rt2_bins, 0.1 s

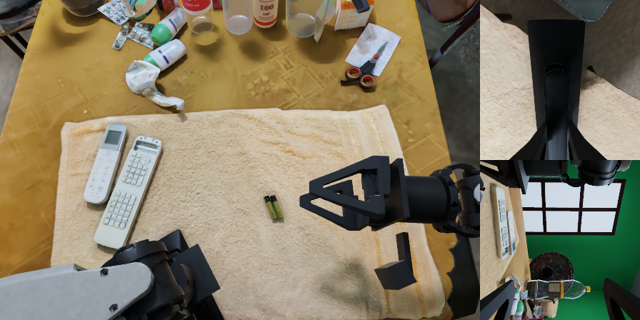R 446 -27 186, 0 100 0, 0 0 100, 77. L 332 146 43, -1 -1 -100, -53 85 -1, 17. Camera 338 41 584, 35 6 -93, 5 -100 -5

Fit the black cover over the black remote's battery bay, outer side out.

0 128 128 128 128 128 128 36 128 128 127 128 128 128 214
